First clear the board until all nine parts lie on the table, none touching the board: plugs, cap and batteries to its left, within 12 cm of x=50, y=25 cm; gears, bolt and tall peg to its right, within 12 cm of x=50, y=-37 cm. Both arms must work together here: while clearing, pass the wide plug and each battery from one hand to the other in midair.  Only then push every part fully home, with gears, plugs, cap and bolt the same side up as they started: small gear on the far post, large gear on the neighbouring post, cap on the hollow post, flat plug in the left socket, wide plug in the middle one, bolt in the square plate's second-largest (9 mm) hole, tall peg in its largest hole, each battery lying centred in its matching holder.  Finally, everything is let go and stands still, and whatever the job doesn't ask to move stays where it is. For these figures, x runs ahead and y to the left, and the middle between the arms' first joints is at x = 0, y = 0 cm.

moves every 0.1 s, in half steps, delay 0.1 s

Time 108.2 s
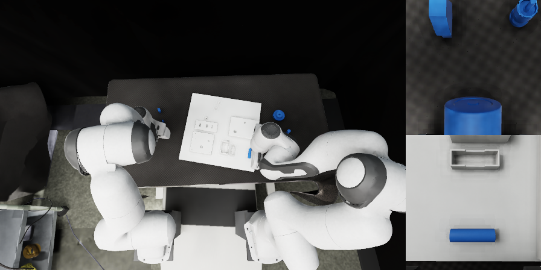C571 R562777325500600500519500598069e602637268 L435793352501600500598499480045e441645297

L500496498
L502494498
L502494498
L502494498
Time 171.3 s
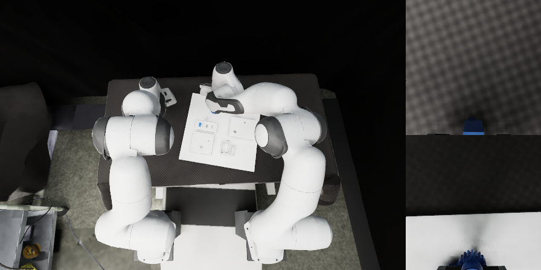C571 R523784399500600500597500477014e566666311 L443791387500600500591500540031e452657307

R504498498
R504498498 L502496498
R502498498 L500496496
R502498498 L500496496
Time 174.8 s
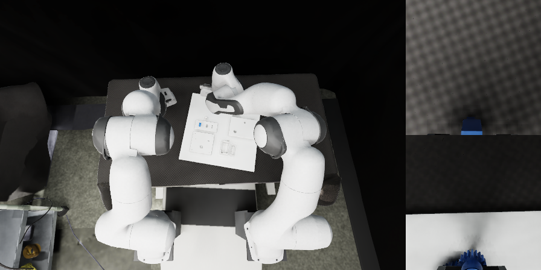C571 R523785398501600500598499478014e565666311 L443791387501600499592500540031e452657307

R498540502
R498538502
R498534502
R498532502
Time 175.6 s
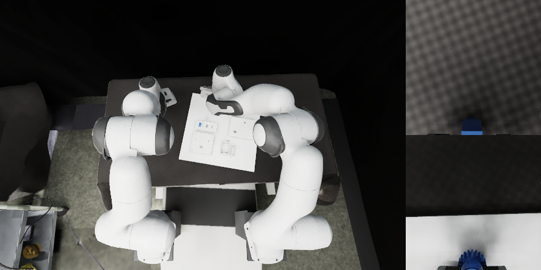C571 R523789398500600500598500478014e565668312 L443791387500600499592500540031e452657307

R498508502
R498504502
R498498502 L498500500
R498498502500500500514 L498500500500500500470
R498498502500500500514 L498500500500500500470
R498498502500500500514 L498500500500500500484
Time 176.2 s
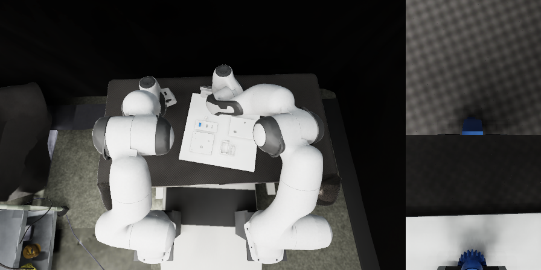C571 R523789398500600500598500478014e565668312 L443791387500600499592500540017e452657307

R498494504 L500502500500500500489
R500486508 L500500500500500500489
R499484510 L500500500500500500489
R500484508
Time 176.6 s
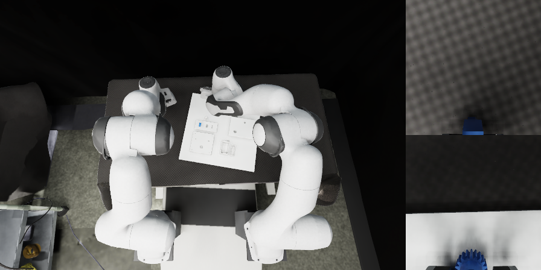C571 R523790398500600499598500478028e565669313 L443791387500600499592500540012e452657307

R498486506
R498488502
R500470498
R500452494
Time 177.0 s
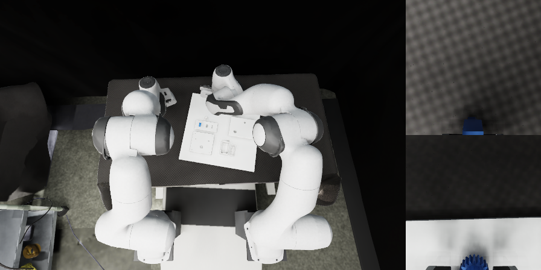C571 R523789399500600500598500478028e565669312 L443791387500600499592500540012e452657307

R511436489 L500484500
R519428481 L500468500
R538438464 L506448498500504500490
R553452447 L512432493500508500490
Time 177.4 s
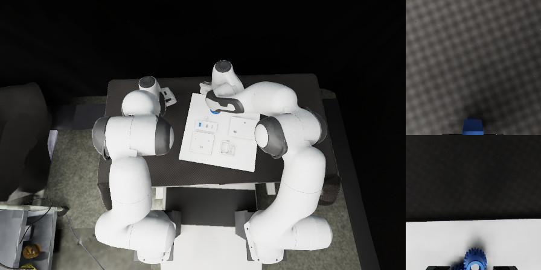C571 R523782400501600501598500478028e565666311 L443790387500600499592500540012e452657307

R570472430 L527436484498512500490
R579486420 L535444476496516500490
R575492422 L536458474494516500490
R575494422500496506500 L544472469494518502490
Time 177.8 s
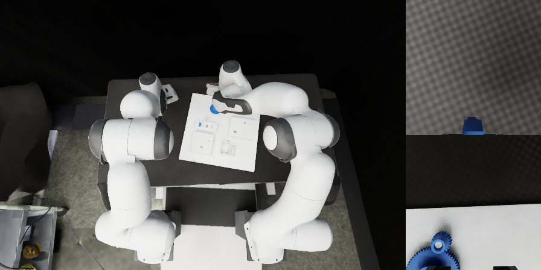C571 R533777394502600500597498477028e570658306 L447782387501600502593498537012e453651302

R575494422500496506500 L552482467494520502490
R577492420500496506500 L562486464496524502490
R556492437502496504500 L548490471496518502490
R556490437502496504500 L556490469496520500490
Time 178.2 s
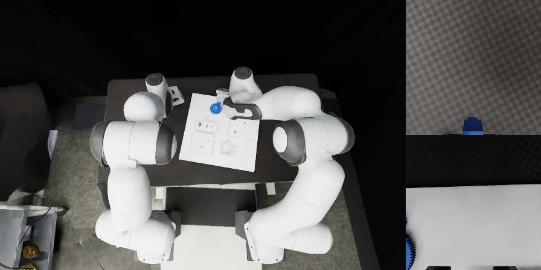C571 R543777387502600499597498477028e575653302 L453779384501600501595499531012e455649299

R556490435502496504500 L564490470498524500490
R566492430502496506500 L578490464498528500490
R556492441502496506500 L564490472500524500490
R560492439502498506500 L568490470500524500490
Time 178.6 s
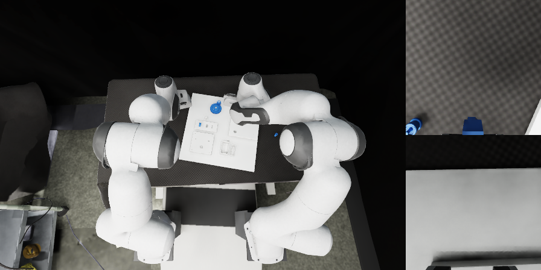C571 R553777379502600499598498478028e578648297 L465779379501600499598499521012e458647297

R560492435502498504500 L570490470500524502490
R566492430502496504500e509462452 L578490466500528502490
R552492441502496504500 L562490474502522500490
R558490441504498504500 L566490474502522500490
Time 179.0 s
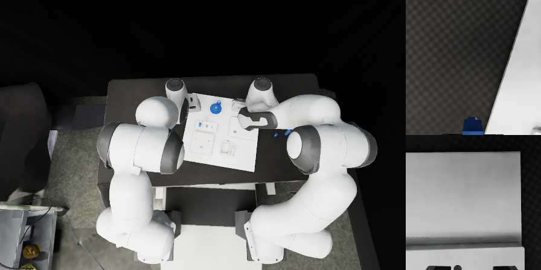C571 R562777372502600498598498479028e581644292 L476778375501600499599499510012e461646295

R564490440 L568490472502524500490
R574492432 L578490468500526502490
R561494443 L564492474500522502490
R564494442504498502500 L564492474500522502490
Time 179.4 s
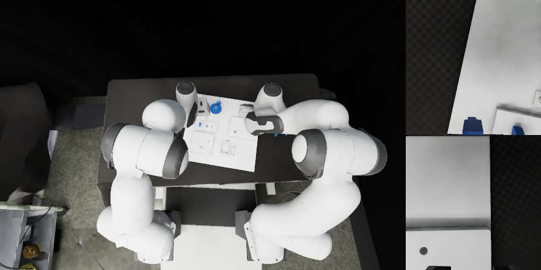C571 R571776365501600498598498479028e583641288 L487778371501600499600499500012e464645293

R566492440 L564492474500522500490
R574492432 L570490472500522500490
R557492445 L553492479502518500490
R559492443504498502500 L547496481502516502490
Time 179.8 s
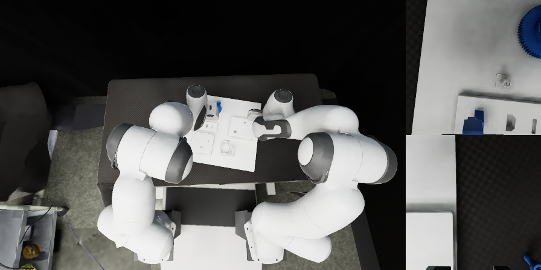C571 R580776358501600498598499480028e585639284 L497778367502600499599498490012e467645291

R555494445 L539502484502514502490
R555494445 L535504486500512502490
R547494455 L527504490500508502490
R538494460 L520518495500506502490
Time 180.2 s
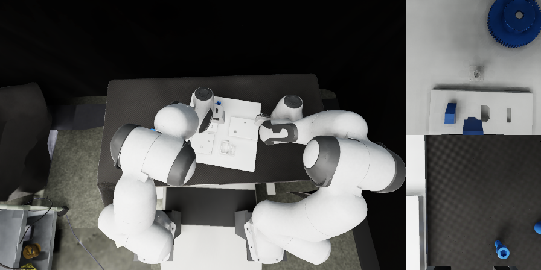C571 R588776352501600498598499480028e587637280 L503777364501600499599499484012e469645290

R530494468 L514528499
R526494469 L512536501500504502490
R524496473 L512538501
R517496477 L512536505
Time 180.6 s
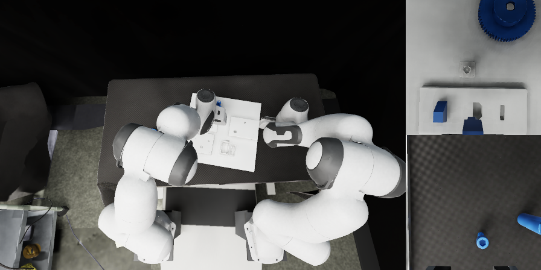C571 R593776349501600498598499480028e588636278 L505780363501600499598499482012e470645291

R511496483 L510532507
R507496486 L510528509
R505496488 L509528511
R505496488 L509528513
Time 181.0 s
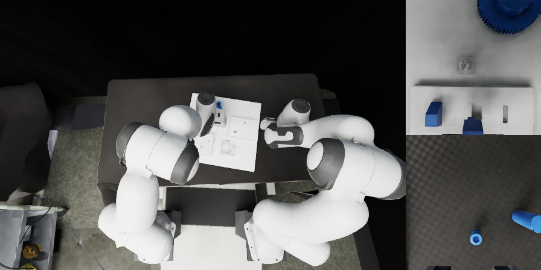C571 R594776348501600498598499480028e588636277 L505783362501600499598499482012e471647292

R505496488 L511522513
R505498488 L511518513
R505498490 L511514515
R502498494 L511510515
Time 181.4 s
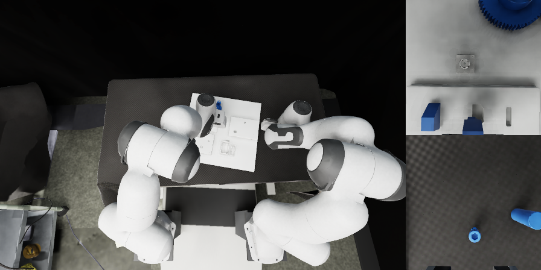C571 R594775347500600500598500480028e588635276 L505785362501600499598499482012e471648293

L511510515
L511510513
L509510511
L506508508
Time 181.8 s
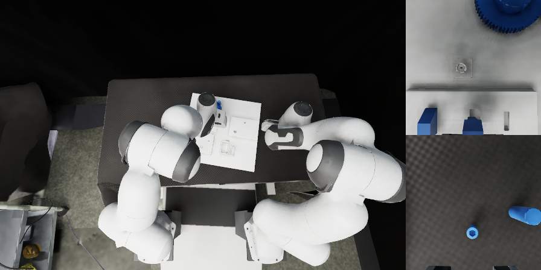C571 R595775346500600500598500481028e587635276 L506786363500600499598499481012e472649294

L502506506
hold
hold
L498496498
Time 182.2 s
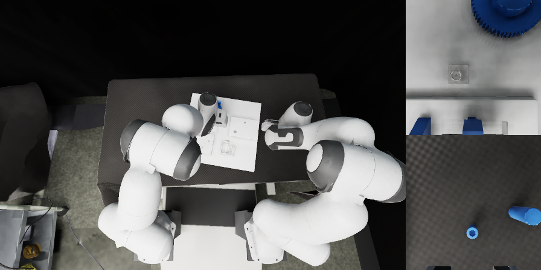C571 R595775346500600500598500481028e587635276 L506787364500600499598499481012e472650295

L498496496
L500496496
L500496496
L498496496
L498496496
L498496496
L498496496
L498496496
L498496496
L498496496
L498496496
L498496496
L498496496
hold
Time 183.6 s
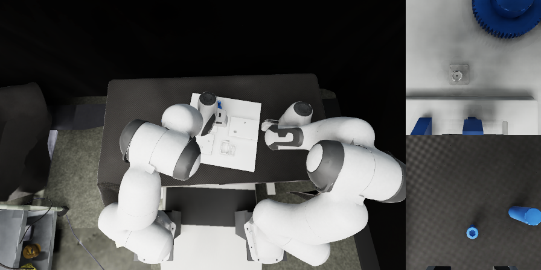C571 R595775346500600500598500481028e587635276 L506787364501600499598499481012e472650295

hold
hold
hold
hold
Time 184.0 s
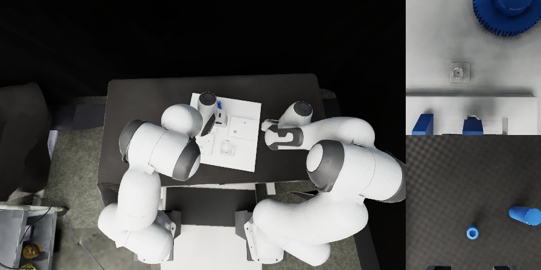C571 R595775346500600500598500481028e588635276 L506786363500600499598499481012e472650295

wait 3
R500522504 L500502500
R502538508 L500504498
R503546510
R505552512
R507548510
R507542510
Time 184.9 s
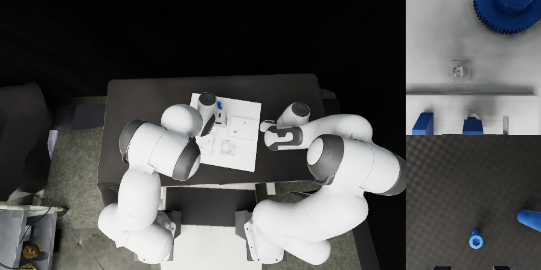C571 R594781347499600499598500482028e590638281 L506786363500600499598499481012e472650295

R507534510
R507528510
R508520508
R508518506
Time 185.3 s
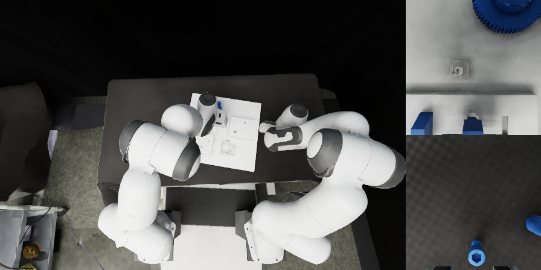C571 R594786348499600499598501481028e592641285 L506786363500600499598499481012e472650295

R508518506
R508520506
R508514506
R506510504
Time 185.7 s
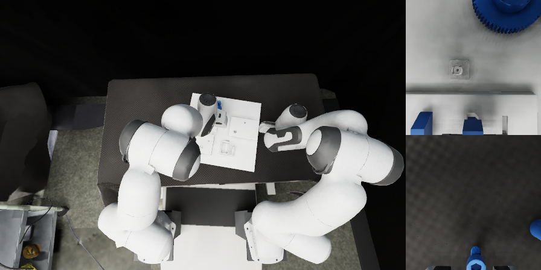C571 R595788349499600499598501481028e592643287 L506786363500600498598499481012e472650295

R506506504
R506502502
R506500502
R506500502
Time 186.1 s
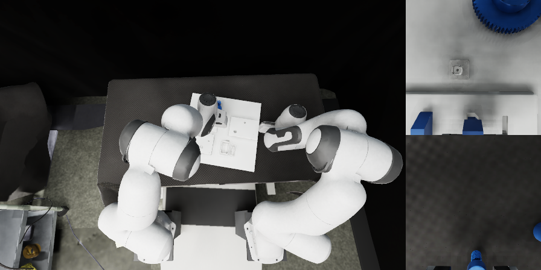C571 R595789349499600499598501481028e593644288 L506786363500600499598499481012e472650295

R506500500
hold
hold
hold
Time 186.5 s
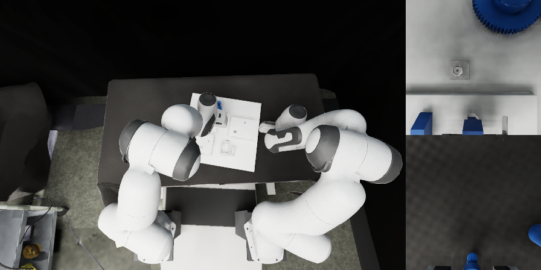C571 R595789349500600500598500481028e592644288 L506786363500600499598499481012e472650295

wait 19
L502498502
L502496504
L502496502
L500498500
hold
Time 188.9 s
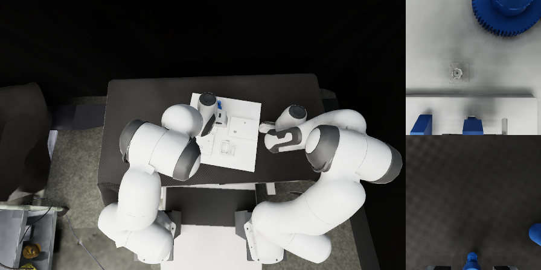C571 R595789349500600500598500480028e592644288 L506786363501600499598499481012e472650295

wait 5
L498504498
L498506498
L498508498
L498510498
L500512500
L502514504
L502514504
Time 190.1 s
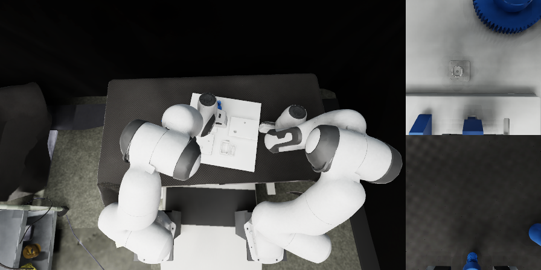C571 R595789349500600500598500480028e592644288 L506787363500600499598500481012e472650295

L504514506
L504512504
L502512504
L502512504
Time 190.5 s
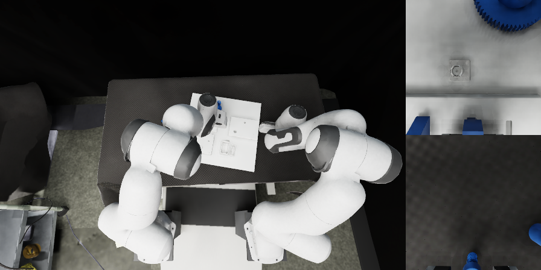C571 R595789349500600500598500480028e592644288 L506788363500600498598500481012e472651296

L502512502
L502512502
L502510502
L502510502
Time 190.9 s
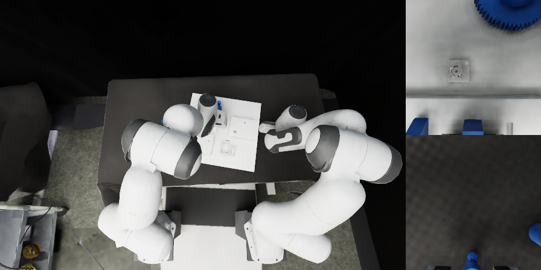C571 R595789349500600500598500480028e592644288 L506789363500600498598500481012e472651296

L502508502
L502508502
L502506502
L502506502
L502506502
R500500500500498500472 L502502502
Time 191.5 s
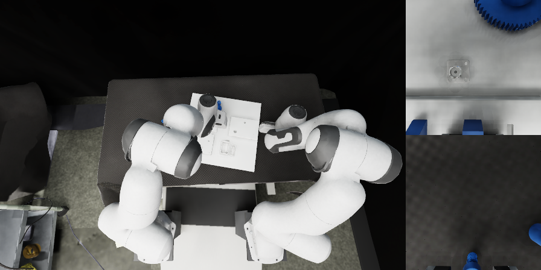C571 R595789349500600500598500480028e592644288 L506789363500600499598500481012e473652296

R500500500500498500472 L502498502
R500500500500498500487 L502498502502500498514
R500500500500498500489 L502498502502500498514
R500500500500498500489 L502498502502500498514
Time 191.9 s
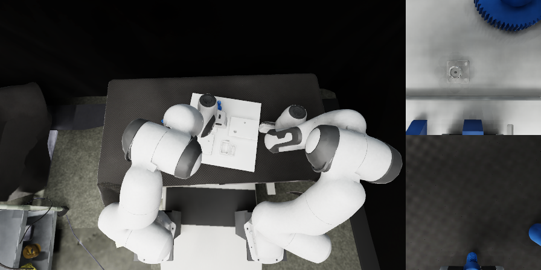C571 R595789349500600500598500481011e592644288 L506789363500600499598500481018e473652296

R500500500500498500489
L500494498
L500490500
L500490500
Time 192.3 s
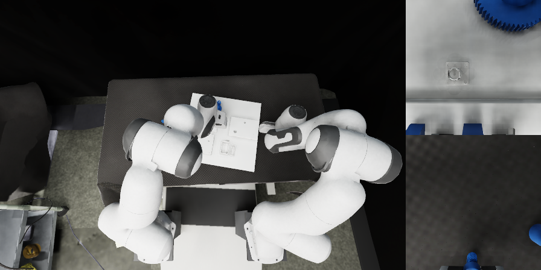C571 R595789349500600500598500481011e592644288 L506790363501600500598499481025e473652297

L500490498
L500492498
R500482500 L500474498
R500464500 L498454496
R496438500498506500490 L492442496
R492418496496510498490 L484434491
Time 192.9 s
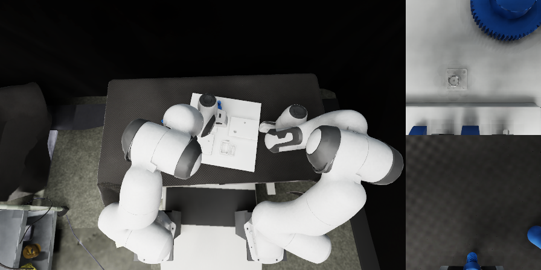C571 R595788350500600501598500482011e593644287 L507788365501600501598499481025e473652296

R476414493494514496490 L463444488
R461418488494518496490 L445458487
R439440484492522496490 L419476487494502502500
R423460481492526496490 L402488490494504504500
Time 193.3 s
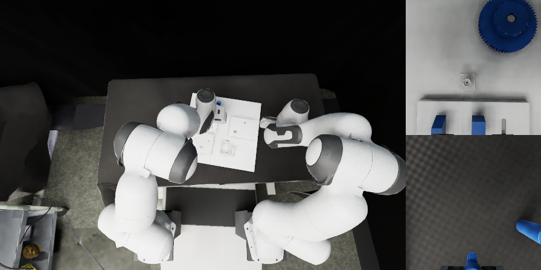C571 R594778351501600501597499478011e589637280 L505780366502600502598498482025e470647293

R423478483492524496490 L406494491494504502500
R413488485492526494490 L406496491496506502500
R407492489492530494490 L408496491496506502500
R401494488492532494490 L408494493498506500500
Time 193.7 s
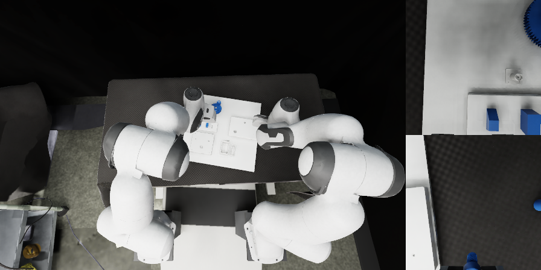C571 R582773349503600499594497467011e582634277 L491780367501600500599499483025e464645293

R422494491492526494490 L428494492
R422494491492526494490 L428494492500504500507
R420494491492528492490 L424494494500504500507
R408494493492530492490 L416494495500504500506
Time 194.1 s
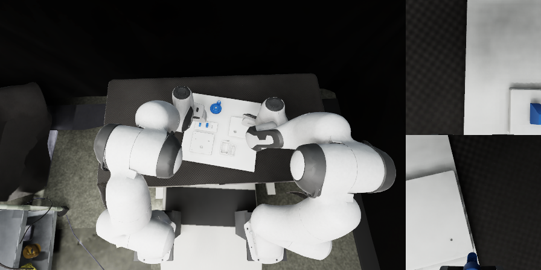C571 R570773348504600496590494457011e577634277 L479779368501600500598499483028e459643293

R424492496494524492490 L430496494
R420492497494524492490 L426496494
R418492501494528492490 L424496494
R408494501492530492490 L416496495
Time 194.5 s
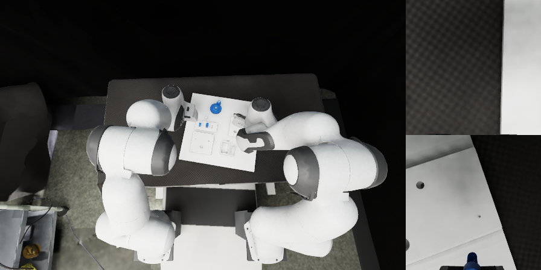C571 R558773346506600493585491448011e573633278 L469779369500600499599500483030e455643293

R422494503494524492490 L432496494
R416496503492526492490 L434496494
R412500503492528494490 L438496494
R402502502492532494490 L434496494
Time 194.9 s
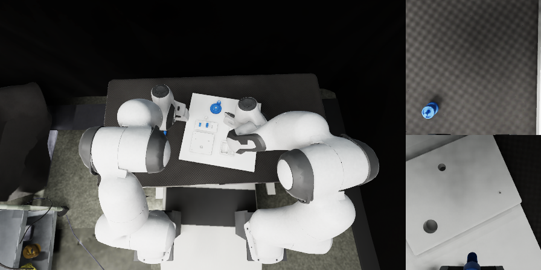C571 R547772345509599492579488440011e569633278 L458779370500600499598500483030e451643293

R416504503492526496490 L446496493
R412508503492528496490 L456496493
R408508503490530495490 L464496492
R396510502490532493490 L468496492
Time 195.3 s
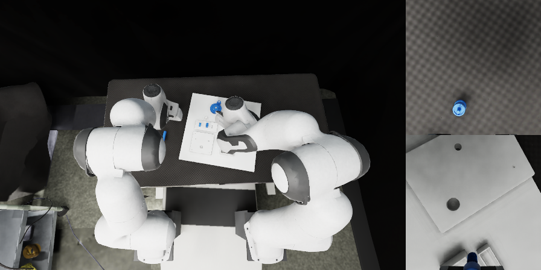C571 R536771344510599490571485432011e566634279 L450779370500600499598500483030e448642294

R412510503490526495490 L476496493
R406510501490526495490 L482496491
R404512500490530495490e458526534 L490496491
R404512500490530493490e458528534 L494498492
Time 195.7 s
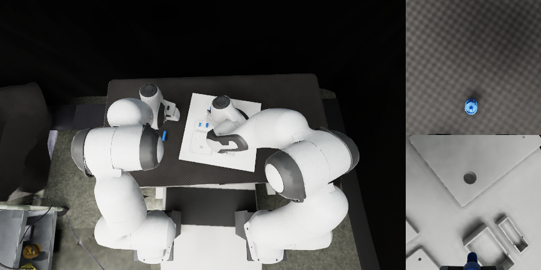C571 R525771344511599487563483425011e562636281 L447779370500600499598500483030e447642294

R406522501490528493490 L494498492
R414532503492524494490 L494498492
R438534504492520496490 L494498492
R457544508492516496490 L496498492
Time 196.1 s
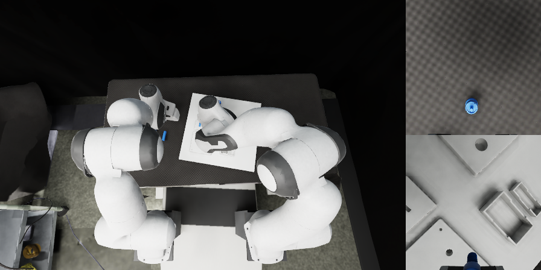C571 R512772342511598484556481419011e558638284 L447779370501600499598499482030e447642293

R471548508492514496490 L498498494
R479550509494512496490
R479548509494510496490
R479538509496508496490
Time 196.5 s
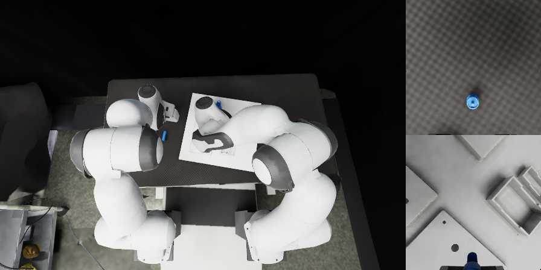C571 R510777342511598481552479417011e556641288 L447779369501600499598499481030e447642293

R479534509498506496490
R483532509
R483532509e471522516
R485534509e469522516
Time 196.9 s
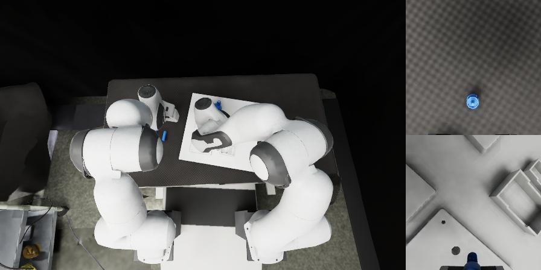C571 R509780342511597480551477417011e555644291 L447778369501600500598499481030e447642293

R483534509
R482528507
R483522509
R483516509500506500490
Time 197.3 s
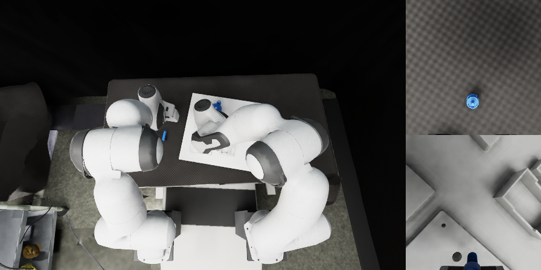C571 R509783342512597481552477417011e553645292 L447778369501600500598499481030e447642293

R485514509500506500490
R484514507
R484514507
R486512505
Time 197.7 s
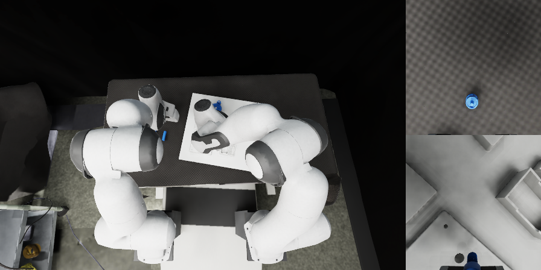C571 R509783343512597481551477417011e552645292 L447778369501600500598499481030e447642293

R488510503
R494506502
hold
hold
